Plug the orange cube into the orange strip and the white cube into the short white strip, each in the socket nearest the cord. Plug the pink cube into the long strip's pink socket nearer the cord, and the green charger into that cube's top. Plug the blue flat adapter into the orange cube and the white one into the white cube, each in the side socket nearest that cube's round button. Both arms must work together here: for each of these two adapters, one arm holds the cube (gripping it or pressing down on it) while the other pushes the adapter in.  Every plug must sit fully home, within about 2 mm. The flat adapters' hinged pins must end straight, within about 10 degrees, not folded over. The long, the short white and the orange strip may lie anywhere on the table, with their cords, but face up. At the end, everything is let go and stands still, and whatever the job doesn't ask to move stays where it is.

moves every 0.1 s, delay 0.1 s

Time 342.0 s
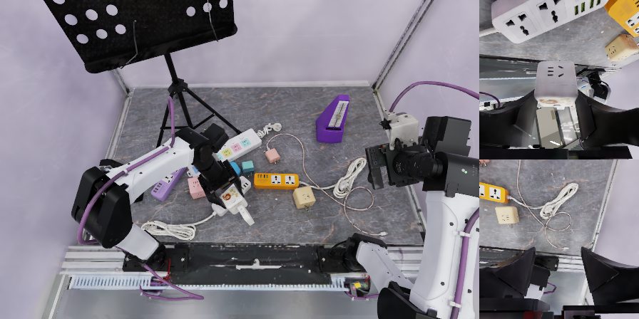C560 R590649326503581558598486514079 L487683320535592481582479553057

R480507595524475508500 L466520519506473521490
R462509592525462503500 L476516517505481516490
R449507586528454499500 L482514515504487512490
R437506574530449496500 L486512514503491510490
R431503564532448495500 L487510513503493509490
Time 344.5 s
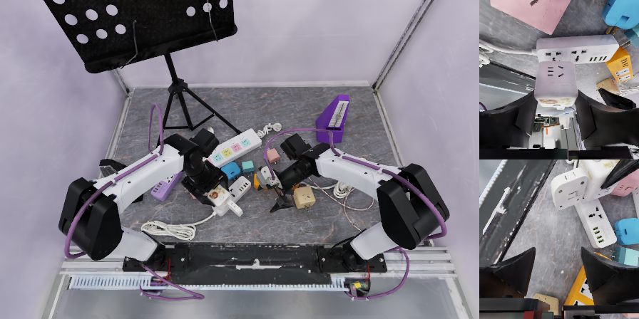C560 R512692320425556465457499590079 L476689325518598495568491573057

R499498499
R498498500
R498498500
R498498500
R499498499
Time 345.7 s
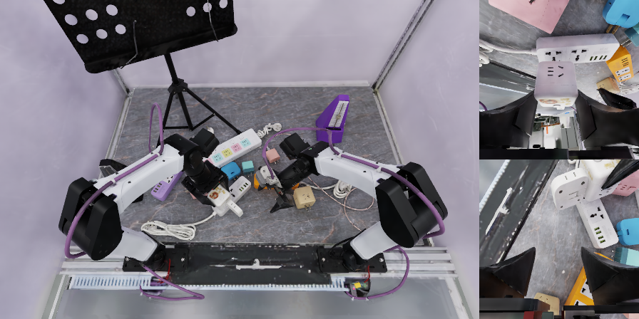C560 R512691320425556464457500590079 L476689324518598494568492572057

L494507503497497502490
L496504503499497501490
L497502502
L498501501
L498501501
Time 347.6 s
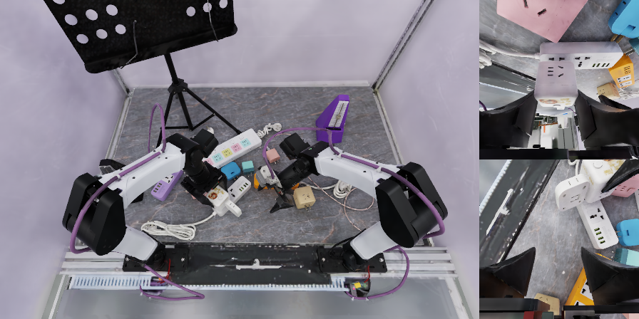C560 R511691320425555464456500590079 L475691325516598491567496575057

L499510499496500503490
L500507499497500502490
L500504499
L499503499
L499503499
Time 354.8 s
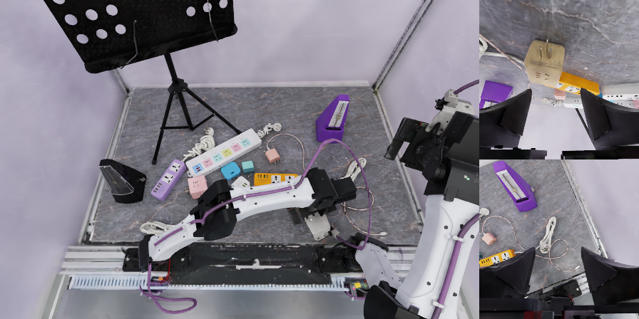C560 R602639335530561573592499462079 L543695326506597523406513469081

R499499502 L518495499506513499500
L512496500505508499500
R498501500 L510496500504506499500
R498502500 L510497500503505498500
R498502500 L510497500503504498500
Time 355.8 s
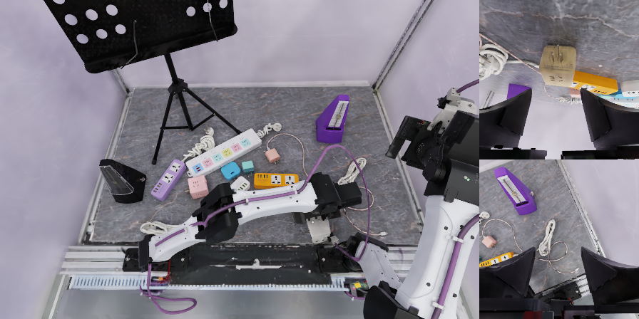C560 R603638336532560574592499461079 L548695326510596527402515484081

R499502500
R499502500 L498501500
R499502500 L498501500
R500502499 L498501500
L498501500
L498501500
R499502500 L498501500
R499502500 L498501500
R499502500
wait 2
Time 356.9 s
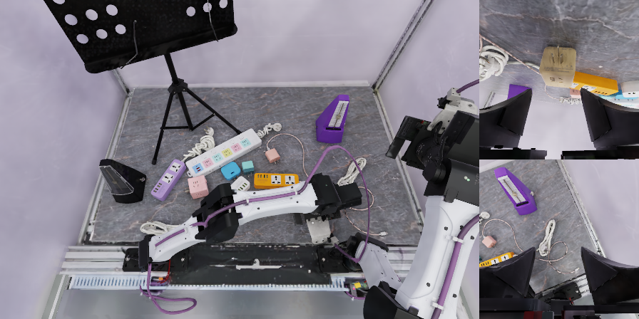C560 R603638336532559574592499461079 L548695326510596526402514485081

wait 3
L500506499
L501514500501500499500
L502520500
L506518501502499496500
L511510503503499493500
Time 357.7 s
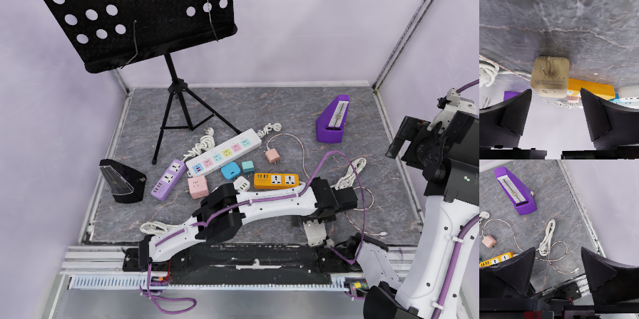C560 R603638336532560574592499461079 L546701326506596526402510485081

L511508503503499493500
L510503502503499493500
L510499502503499493500
L509494502502499494500
L509490502502499494500
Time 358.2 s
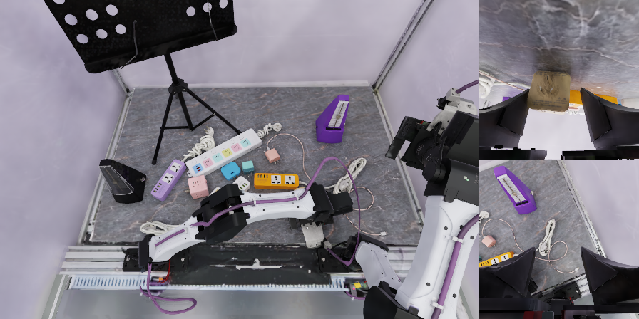C560 R603638336531560574592499461079 L547708326508596526402512485081

L508488502502499495500
L507488502502499495500
L506488501502499496500
L506488501502499496500
L505489501502499496500
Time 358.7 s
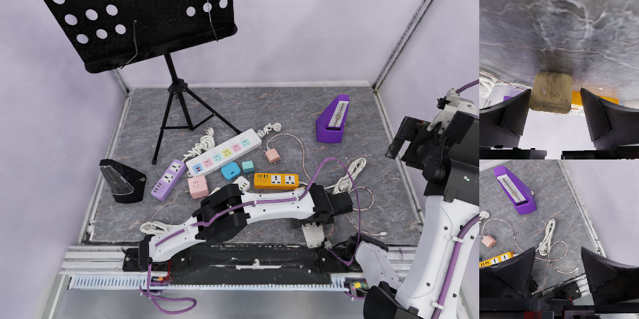C560 R603638336531560574592499461079 L548708326509596527402514485081

L505489501501499496500
L504490501501499497500
L503491501
L502494501
L501496501
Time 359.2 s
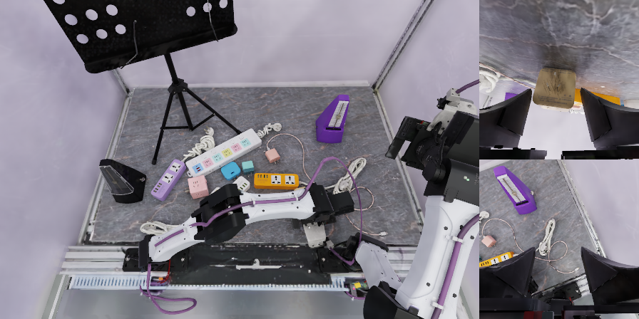C560 R603638336531560574592499461079 L549706326512595528403517484081

L500498500
hold
hold
hold
L498501499500500501464
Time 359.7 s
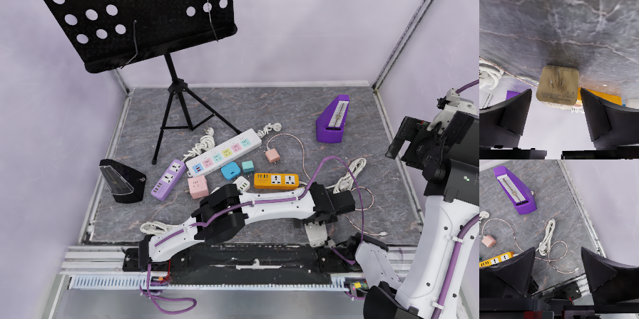C560 R603638336531560574592499461079 L549705326513595529403518484081

L499501500500500500464
L499501500500500500473
L499501500500500500486
L499502499500500500486
L499501500500500500486
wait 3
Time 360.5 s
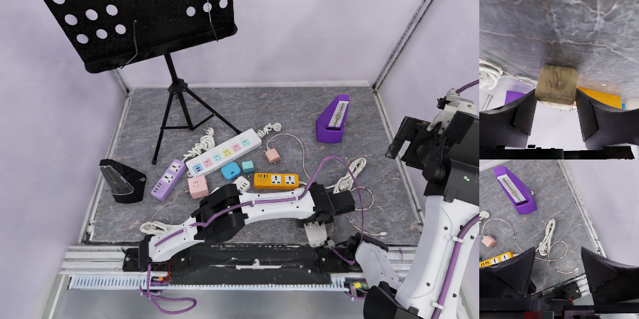C560 R603638336531560574592499461079 L549705326512595529403517484061

hold
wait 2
L501491500
L502481500
L502467501498495496490
L504454502497490491490
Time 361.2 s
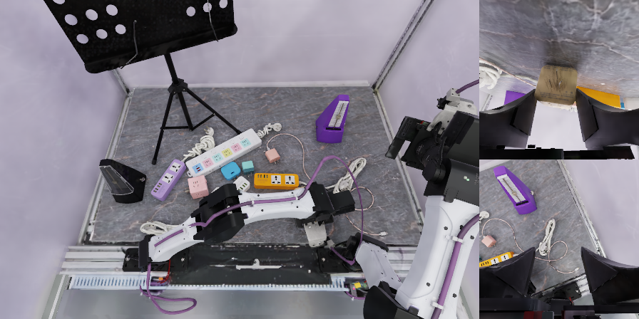C560 R603638336531560574592499461079 L549704326512595529403517484061

L503463503494481484490
L502474502491475480490
L502486503489471477490
L505495506487469475490
L508500508486468474490
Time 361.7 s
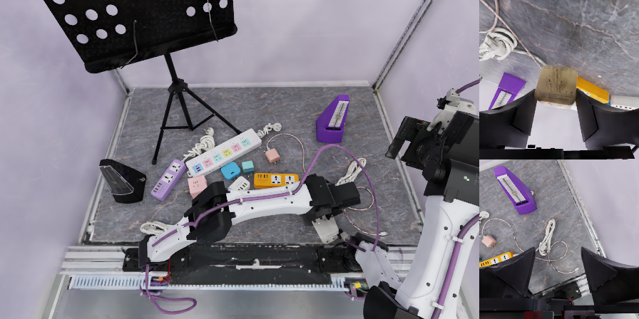C560 R603638336531560574592499461079 L550693325523594527413532462061

L511498509485467472490
L514494508485467470490
L516490506484468469490
L517487506483469468490
L519485506482469467490
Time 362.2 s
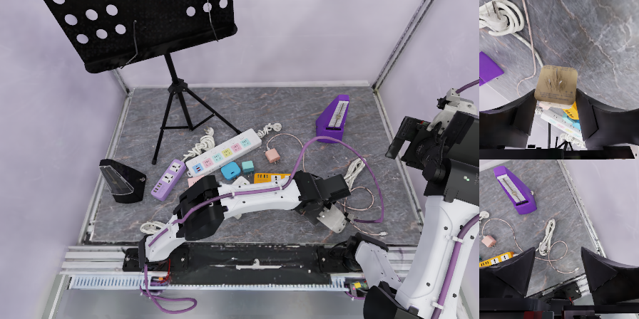C560 R603638336531560574592499461079 L549694326536590524443542429061

L518484506481469467490
L518482506480470467490
L516479507480471467490
L515475508479471467490
L513471510479471467490
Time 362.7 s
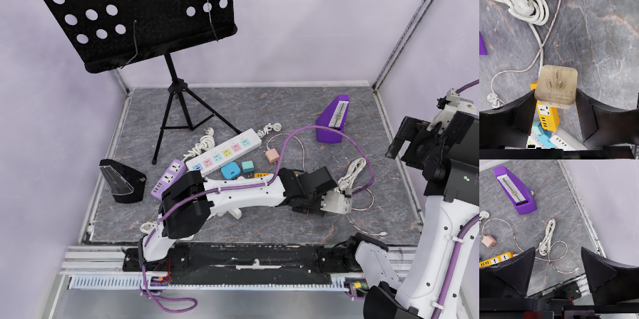C560 R603638336531560574592499461079 L549692326552582523485536408061

L512468512479471467490
L510465513478472467490
L507464514478472468490
L504461515478472468490
L501459516478472468490
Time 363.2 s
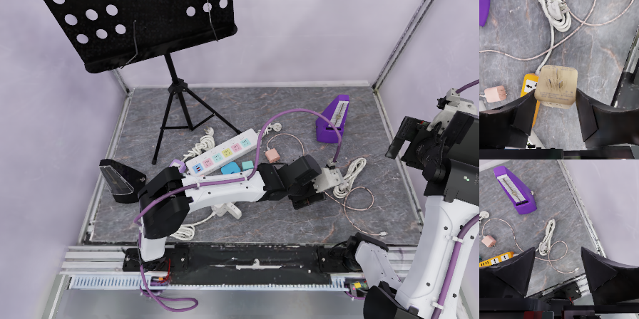C560 R603638336531560574592499461079 L546685328565571527527512404061

L498457518478473468490
L495455519478473468490
L492454522479473468490
L489453522479473468490
R489500509504497506500 L486453523480473468490
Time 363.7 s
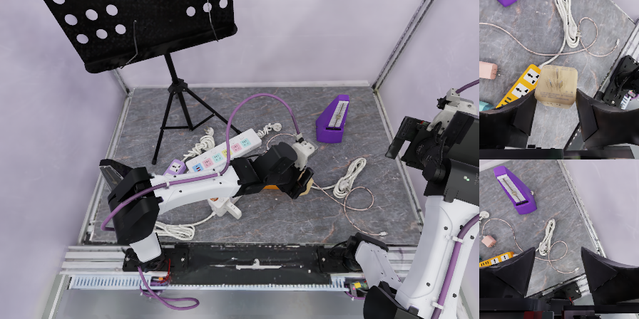C560 R603638336531560574592499461079 L539674333572559536558477422061

R478501518508495511500 L483453523480473468490
R455500532513490523500 L478453525481472468490
R436496542519485533500 L475453526481472468490
R421489543520482541500 L472454528482471468490
R414485540519481546500 L469455528483471468490
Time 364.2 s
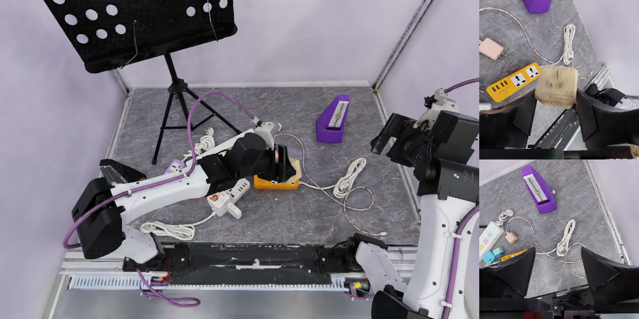C560 R590641343512559580594520472079 L527662339573548548568443454061

R408478532515479549500 L467457528484472468490
R405474527511477550500 L465458527484472468490
R404472519505474551500 L463459526485473467490
R404471514501471550500 L462460524486473466490
R406474506494469548500 L461463522487474465490
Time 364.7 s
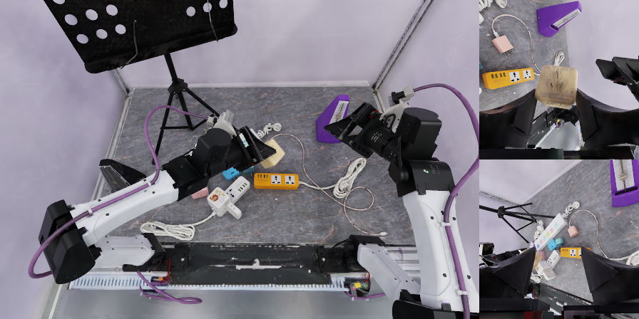C560 R556639353461542582572569500079 L511650345567538564555417491061

R408474498490467546500 L460464522487474465490
R412475486486465543500 L462466521489476465490
R416475477484463540500 L463467519491478467490
R424478474484465533500 L472473516494483472490
R431482474485468527500 L480477515496487478490
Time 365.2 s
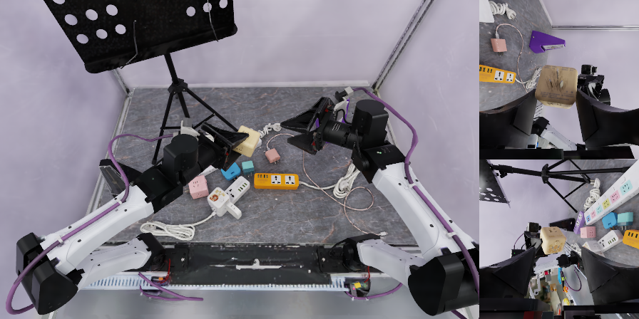C560 R522638352417524550529596502079 L494642348557528577522404518061

R448483484492479518500 L491482514499492484490
R462484493497488512500 L498487513500495490490
R480485499501495508500 L501489512502497493490
R491485502503499505500 L501489512503497495490
R497485503504500504500 L501489511504498496490
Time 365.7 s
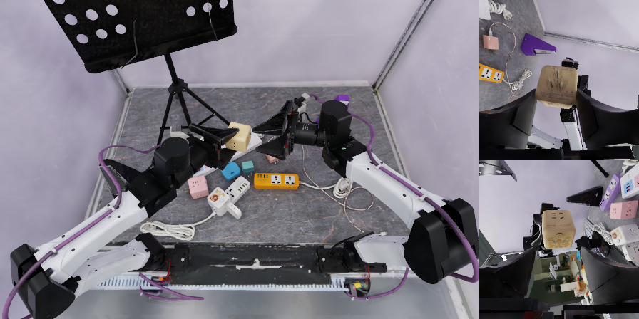C560 R504638346405513527512599493079 L490640349554525580508403525061

R499487503504500503500 L501489511504498496490
R499488503503501502500 L502490510504498497490
R499489503503500502500 L503493508503499498490
R499490502503500502500 L502494505
R499491503503500502500 L501493502
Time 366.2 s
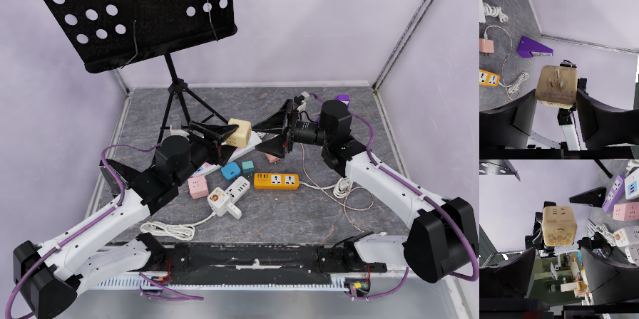C560 R504636346404511527510599495079 L491639351553523582506403523061

R499495502 L500493500
L501495499
L500497499
L500497499
L500497499
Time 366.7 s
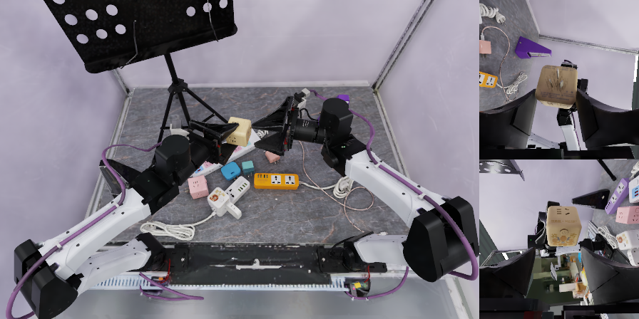C560 R503634347404509527509600497079 L491638352553521582505403522061

L500497499
L500497500
L500498500
hold
hold
hold
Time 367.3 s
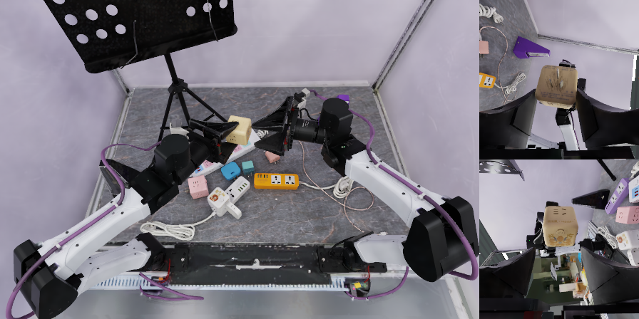C560 R503634347404509527509600497079 L491637352553520582504402522061

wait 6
R494501500
R487502501498500501500
R482503502
R479502503
R482499505500502502500
R485496506501502503500
R489496506501503503500
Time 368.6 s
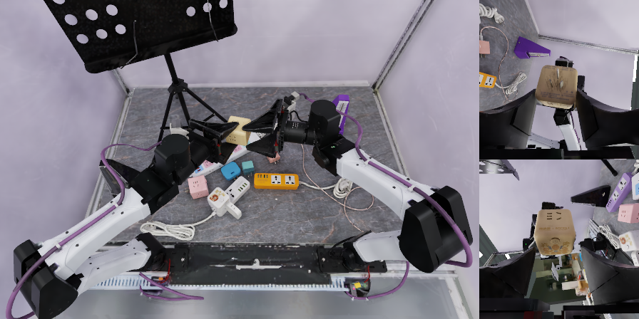C560 R497637347404510525509599493079 L491637352553521582504403522061

R491495505501502502500
R494495503501502502500
R497494503
R499495502
R499497502
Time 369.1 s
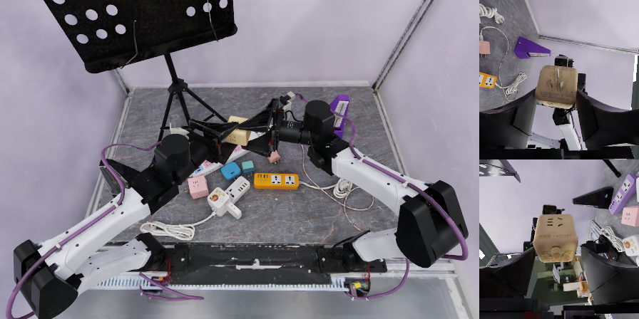C560 R495636348404509526507599493079 L491637352553521582505402522061

R499497502
R500497502
R500498501
hold
hold
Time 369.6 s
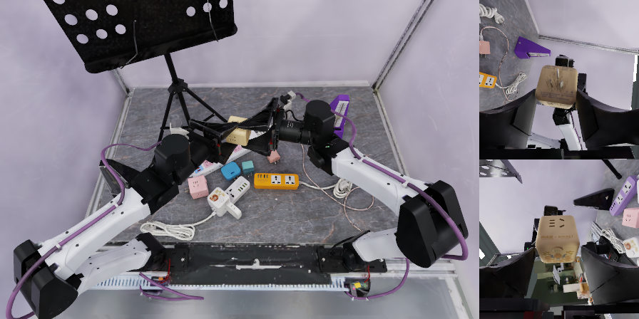C560 R495636348404508527507600493079 L491637352553521582505402522061

hold
R500500499500500500464
R500500499500500500464
R500500499500500500473
R500499499500500500487 L500502499
